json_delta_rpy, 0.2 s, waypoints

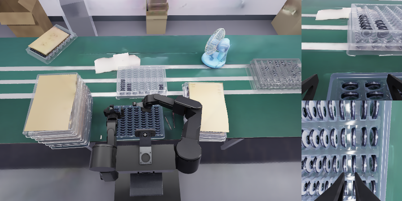R 423 12 86, -2 27 -96, 100 0 -2, 15. L 444 229 107, 92 -1 -38, 0 -100 2, 99. Camera -145 -7 1360, 46 -3 -89, -4 -100 1

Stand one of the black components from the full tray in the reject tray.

{"right": {"position": {"x": 0.9, "y": -1.9, "z": -6.1}, "rotation": {"roll": -1.0, "pitch": -1.0, "yaw": 0.6}}, "left": {"position": {"x": 0.2, "y": 2.0, "z": 1.0}}}
